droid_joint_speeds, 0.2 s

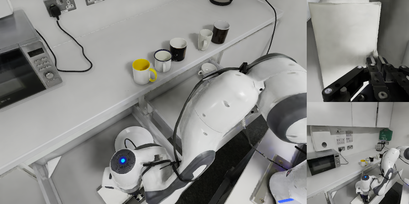R joints 21 42 19 -110 -24 148 -26, 467 398 -152, 0 0 -100, -99 12 0, 9. Camera 277 491 710, 39 -46 -80, -76 -65 0

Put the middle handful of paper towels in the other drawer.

[-0.13, -0.20, 0.13, 0.01, 0.09, -0.22, -0.10, 1.00]
